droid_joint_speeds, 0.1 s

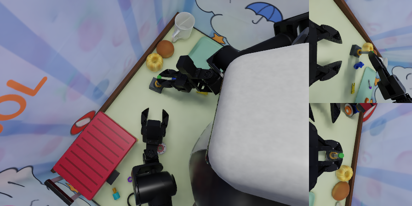R joints 14 -58 34 -143 -61 23 -53, 335 -150 128, 75 15 -65, 18 -98 -2, 18. L joints 19 33 -33 -134 1 40 -19, 273 -28 79, 40 -71 -57, -87 -49 0, 60. Camera 200 85 871, 12 -17 -98, -82 -58 0

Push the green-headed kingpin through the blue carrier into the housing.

[0.01, 0.03, 0.04, 0.07, 0.07, -0.02, 0.04, 0.97, 0.00, 0.00, 0.00, 0.00, 0.00, 0.00, 0.00, 0.35]
